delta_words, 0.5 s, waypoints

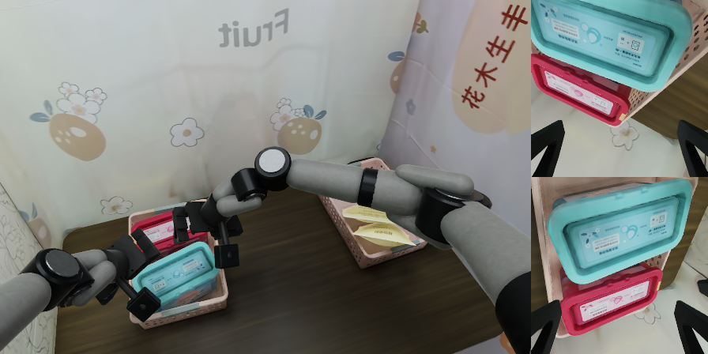R -146 639 400, -50 87 -1, -80 -46 -39, 90. L -265 646 338, 4 87 48, -73 36 -58, 90. Camera 831, 0 75 67, 100 0 0

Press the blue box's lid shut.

R right 1 down 2 near 1 tipaway 0 close 1 L right 3 down 1 near 2 tipaway 0 close 1
